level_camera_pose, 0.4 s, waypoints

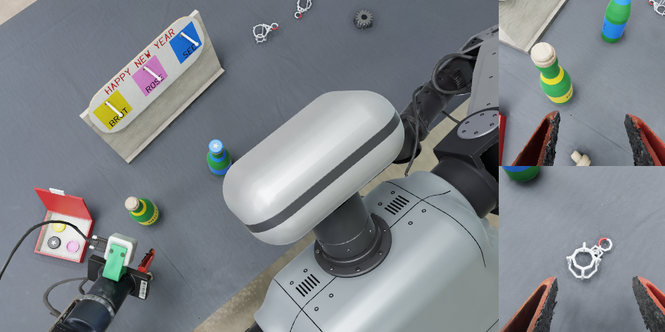R 138 988 294, -60 77 22, 34 -1 94, 52. L -206 871 54, 23 71 67, 95 -1 -32, 46. Camera 1064, 0 97 24, 100 0 0
R534747324440577522534499594052 L449718263523571567595499468046

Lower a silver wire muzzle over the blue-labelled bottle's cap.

R532749322440576524538501593052 L446719258519571568597499474046
